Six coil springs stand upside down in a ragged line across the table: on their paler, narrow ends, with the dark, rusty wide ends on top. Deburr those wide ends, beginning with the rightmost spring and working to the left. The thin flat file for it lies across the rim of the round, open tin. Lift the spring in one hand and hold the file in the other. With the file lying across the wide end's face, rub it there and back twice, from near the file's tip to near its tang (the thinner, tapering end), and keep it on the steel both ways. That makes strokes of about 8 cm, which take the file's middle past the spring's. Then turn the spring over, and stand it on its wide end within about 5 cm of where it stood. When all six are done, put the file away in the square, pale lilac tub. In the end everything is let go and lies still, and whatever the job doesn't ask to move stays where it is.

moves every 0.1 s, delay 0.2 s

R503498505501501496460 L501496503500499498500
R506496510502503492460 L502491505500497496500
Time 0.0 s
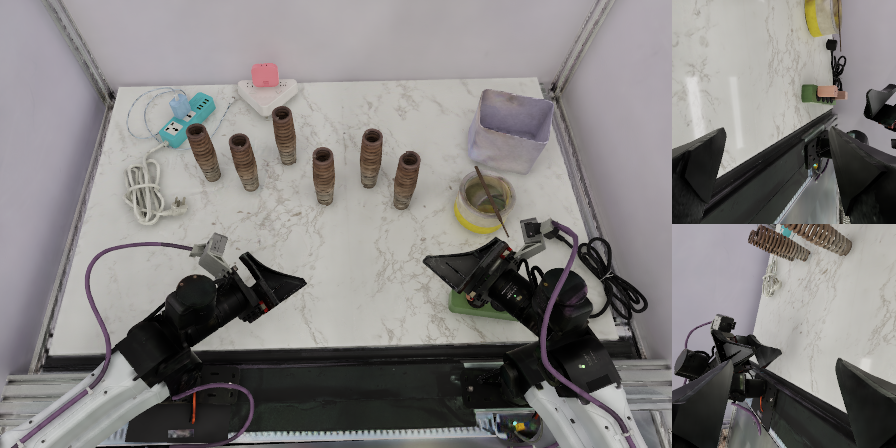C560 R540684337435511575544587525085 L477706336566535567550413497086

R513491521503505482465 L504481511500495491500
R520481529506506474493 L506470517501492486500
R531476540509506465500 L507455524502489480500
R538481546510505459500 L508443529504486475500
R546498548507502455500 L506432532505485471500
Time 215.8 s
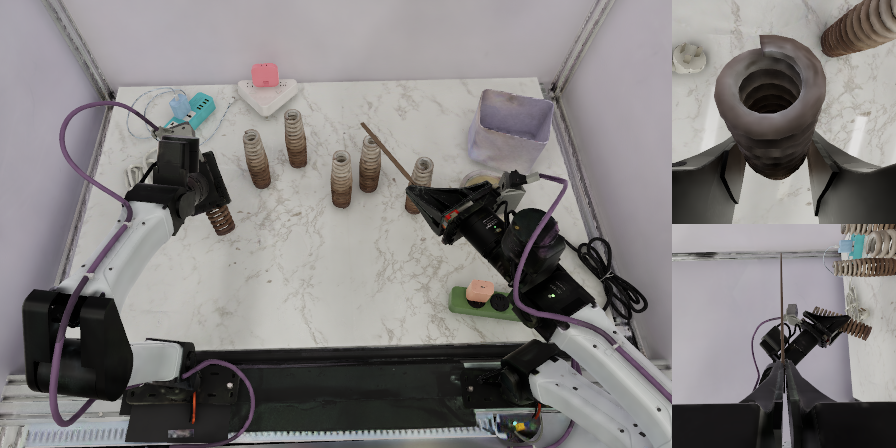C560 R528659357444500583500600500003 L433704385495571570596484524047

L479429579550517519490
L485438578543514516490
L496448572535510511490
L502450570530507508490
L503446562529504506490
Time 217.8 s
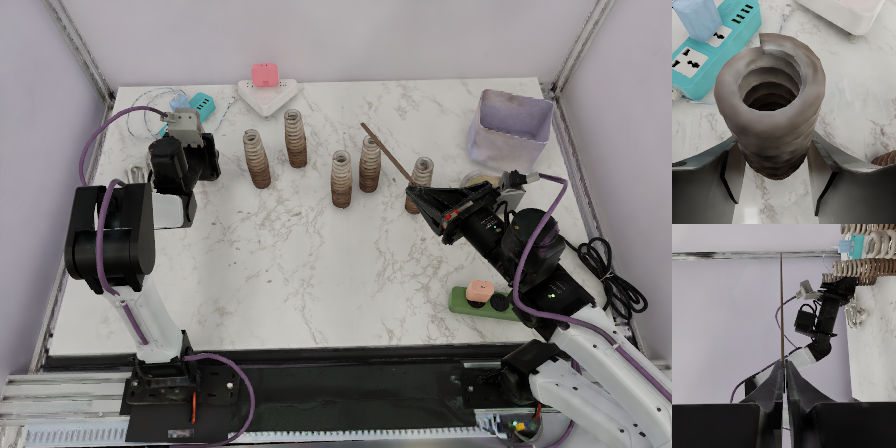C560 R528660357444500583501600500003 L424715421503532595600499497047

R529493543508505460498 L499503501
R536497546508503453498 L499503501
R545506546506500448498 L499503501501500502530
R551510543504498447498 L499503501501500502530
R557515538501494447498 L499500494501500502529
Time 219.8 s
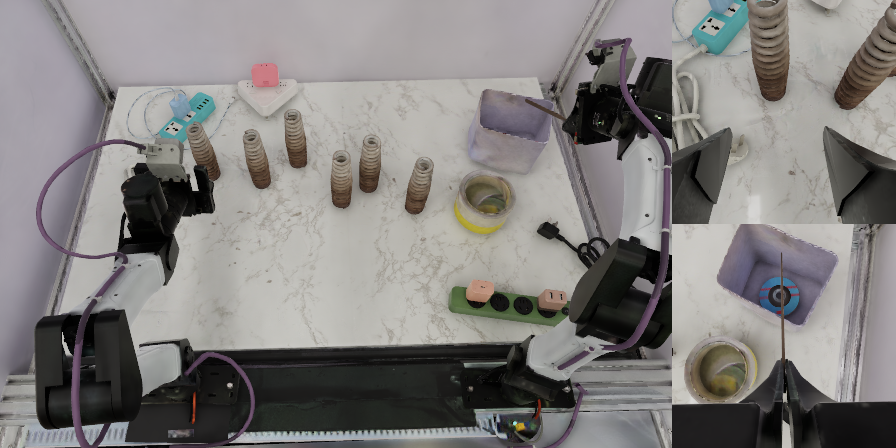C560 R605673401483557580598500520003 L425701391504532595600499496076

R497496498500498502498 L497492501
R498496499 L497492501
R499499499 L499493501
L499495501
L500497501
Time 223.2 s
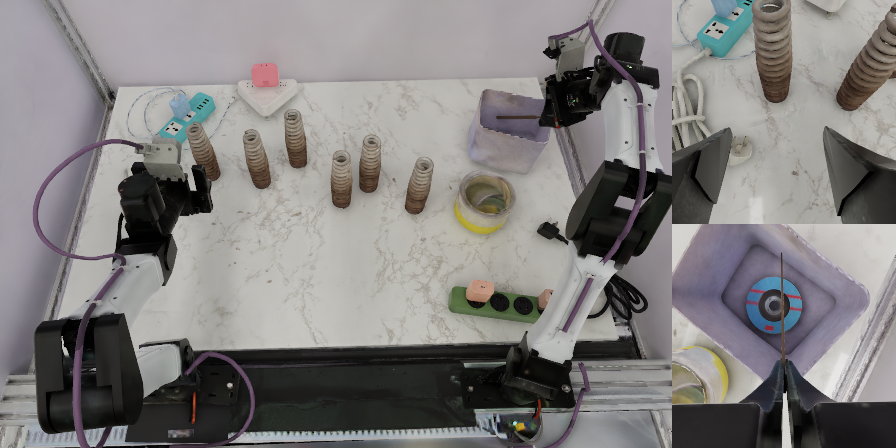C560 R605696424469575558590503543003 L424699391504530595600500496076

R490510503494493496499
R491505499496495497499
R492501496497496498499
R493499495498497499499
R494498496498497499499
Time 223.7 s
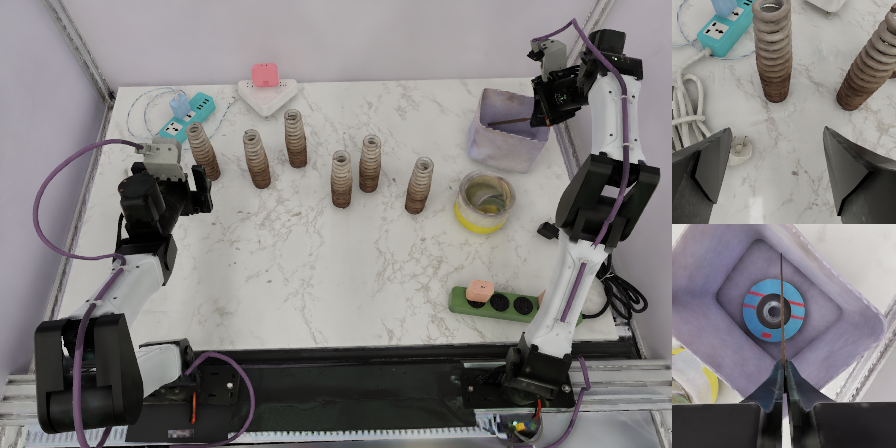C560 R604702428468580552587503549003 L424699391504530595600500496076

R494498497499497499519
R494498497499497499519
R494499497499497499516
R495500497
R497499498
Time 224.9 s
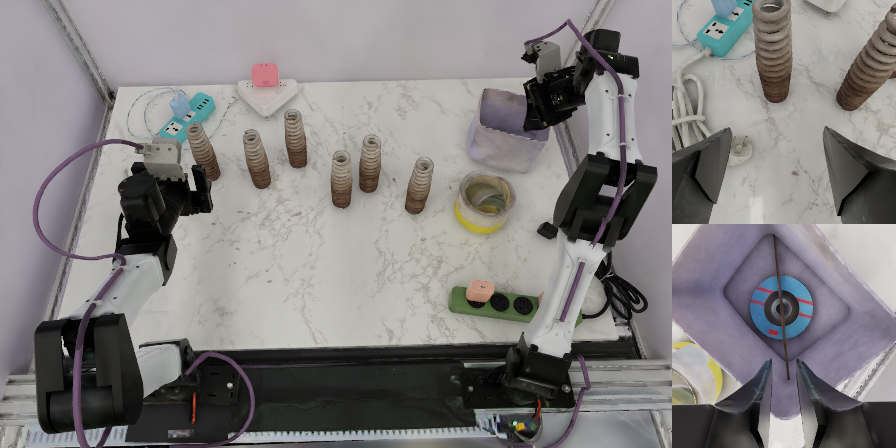C560 R602702427467581549585503552020 L424699391504530595600500496076

R503470496500501500500
R503471490500504502500
R504476483499507503500
R504484475499512505530
R504476472504517506530
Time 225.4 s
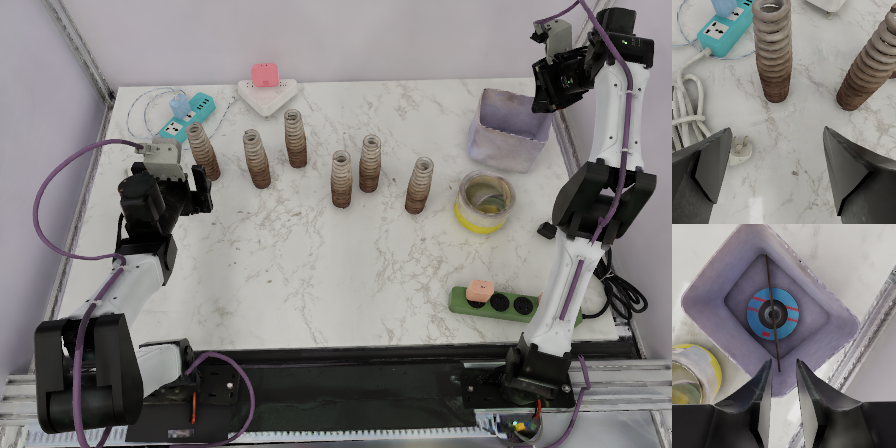C560 R602690428469578554585498552020 L424699391504530595600500496076

R508464473512522505522
R512454481519525504500
R514458492520523503500
R513468499517520503500
R512482506512514502500
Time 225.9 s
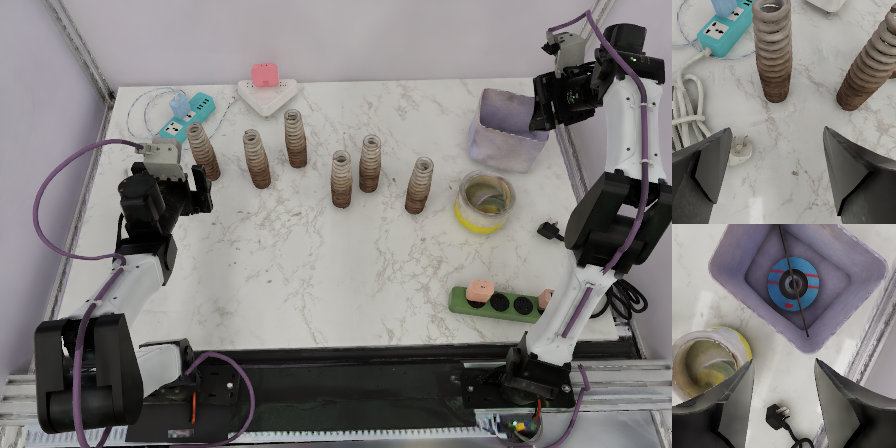C560 R601685414474577558593504536050 L424699391504530595600500496076

R510493506507510502500
R509496505505507501500
R508495503505505501500
R507496502504504500500
R506494501504504500500
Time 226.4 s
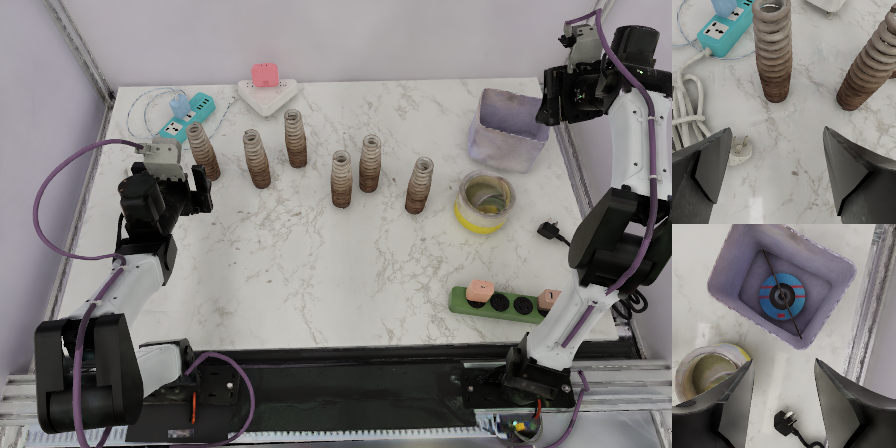C560 R603680414480571568597502526050 L424699391504530595600500496076

R505493501504503500500
R503492501503502500500
R502494501
hold
hold
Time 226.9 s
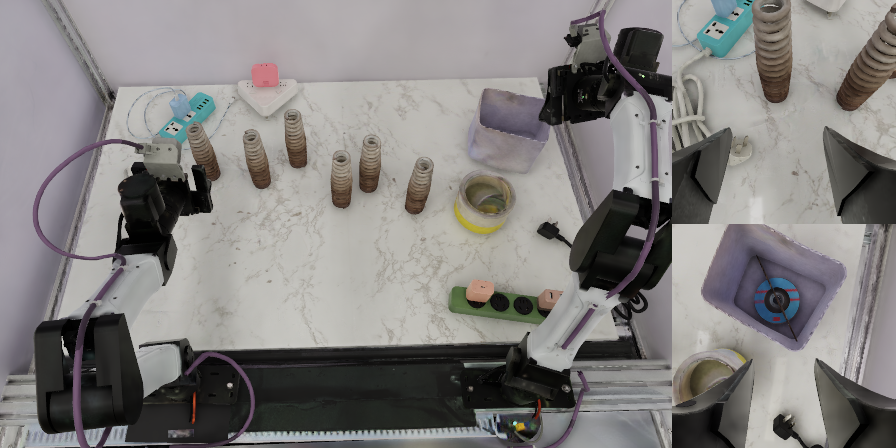C560 R604679415482568571597502522050 L424699391504530595600500496076

hold
hold
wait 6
R499503499
R499504499
R499504499
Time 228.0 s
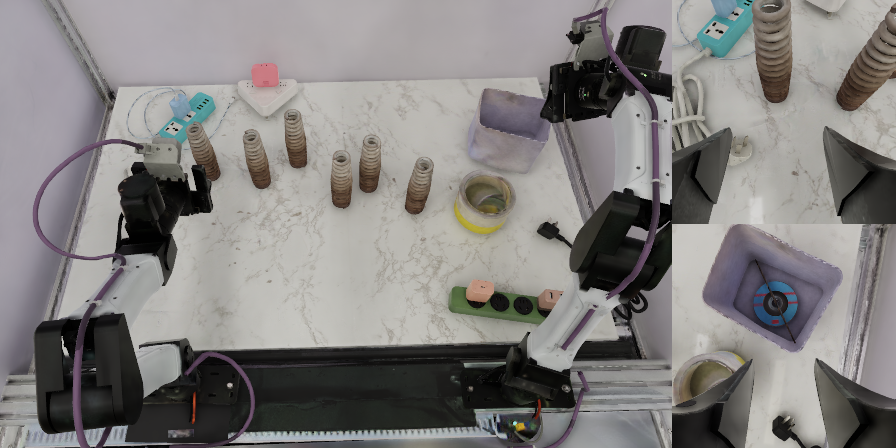C560 R604678415483567572598501522050 L424699391504530595600500496076

done
